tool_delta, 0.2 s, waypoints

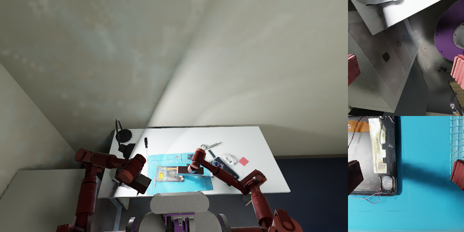R 97 1116 482, -8 96 25, 100 9 0, 92. L -225 877 303, -31 95 -4, 88 27 -38, 92. Camera 1159, 0 73 68, 100 -1 0

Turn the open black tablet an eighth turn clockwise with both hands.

R499497500501501500500 L500500500500500500500
